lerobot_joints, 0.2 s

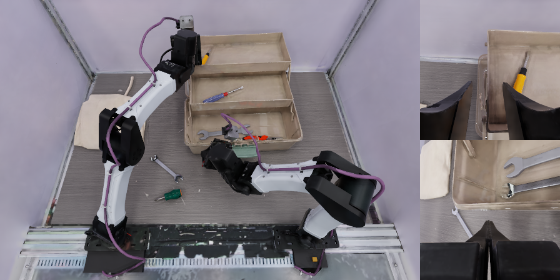R joints 57 93 40 23 28 54, 273 23 96, 80 39 -45, 9 -82 -56, 0. L joints -27 131 124 -12 -28 -10, 611 78 245, 95 3 -31, 4 -100 2, 46. Camera -112 -5 864, 49 1 -87, -1 -100 -1
{"right_j1.pos": 57.3, "right_j2.pos": 93.4, "right_j3.pos": 40.1, "right_j4.pos": 22.9, "right_j5.pos": 28.3, "right_j6.pos": 53.7, "right_grip.pos": 0, "left_j1.pos": -26.9, "left_j2.pos": 131.2, "left_j3.pos": 123.6, "left_j4.pos": -12.3, "left_j5.pos": -27.7, "left_j6.pos": -9.9, "left_grip.pos": 51}

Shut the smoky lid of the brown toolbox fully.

{"right_j1.pos": 57.5, "right_j2.pos": 93.3, "right_j3.pos": 39.8, "right_j4.pos": 23.9, "right_j5.pos": 29.5, "right_j6.pos": 53.6, "right_grip.pos": 0, "left_j1.pos": -26.8, "left_j2.pos": 131.7, "left_j3.pos": 122.5, "left_j4.pos": -11.4, "left_j5.pos": -27.6, "left_j6.pos": -9.6, "left_grip.pos": 51}
